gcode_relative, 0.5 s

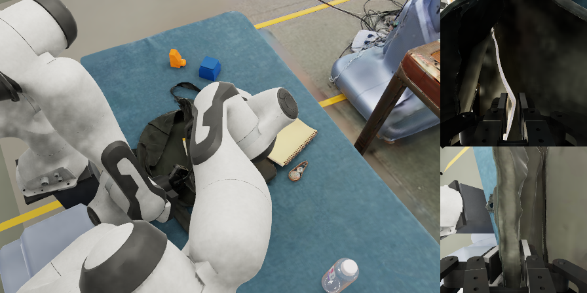R 372 8 214, -43 48 -77, 77 -26 -59, 13. L 339 8 48, 87 24 -43, -38 -23 -90, 9. Camera 172 -516 1048, 25 48 -84, 89 -45 0

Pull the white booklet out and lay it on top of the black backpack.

T1 G91 G1 X5.3 Y-1.4 Z1.0 A-0.2 B-0.2 C0.0 S0.2
T2 G91 G1 X-14.0 Y1.6 Z-2.1 A0.1 B0.8 C0.2 S0.0
